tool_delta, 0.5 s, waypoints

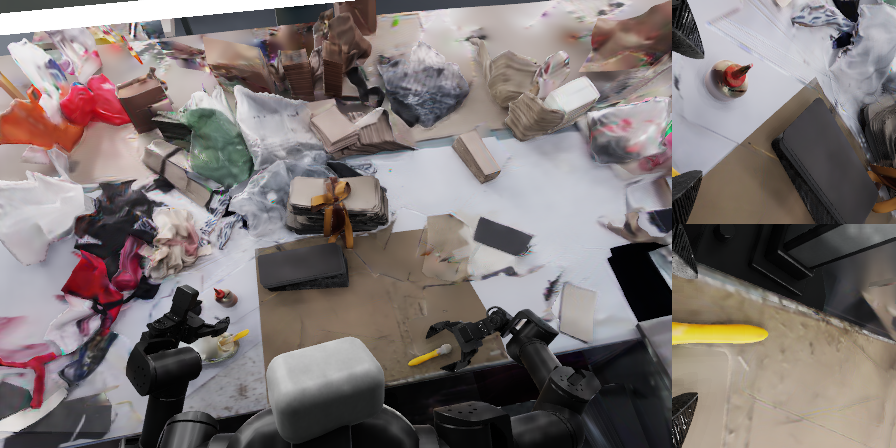R 312 1234 203, -65 72 -25, -35 0 94, 92. L -353 1076 304, 27 79 55, 88 3 -47, 92. Camera 1247, 0 88 48, 100 0 0

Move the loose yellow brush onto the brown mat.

R500498502500500500496 L500500500500500500499
